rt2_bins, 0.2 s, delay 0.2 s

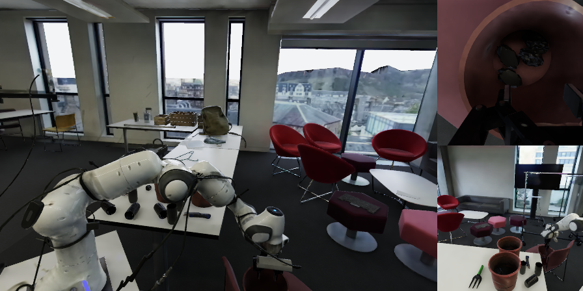R 669 -255 -96, 0 0 -100, -74 67 0, 64. Camera 38 -740 735, 56 78 -28, 82 -57 3

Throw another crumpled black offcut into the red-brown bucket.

0 118 152 145 130 126 125 65
